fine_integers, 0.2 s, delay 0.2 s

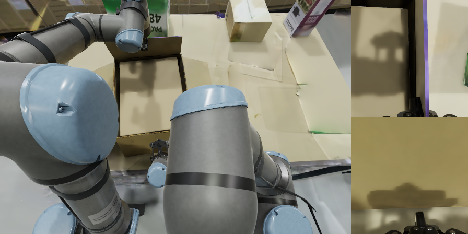R 281 43 25, 46 -2 -89, 12 -99 8, 0. L 708 137 329, 34 5 -94, 93 12 35, 5. Camera 64 -4 900, 44 0 -90, 1 -100 1
28080,4327,2501,29947,2144,7193,0,70801,13720,32892,19091,21622,3903,451

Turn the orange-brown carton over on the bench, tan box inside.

26425,4060,5769,29954,2145,7172,3639,69660,13611,37975,20176,22871,1481,0
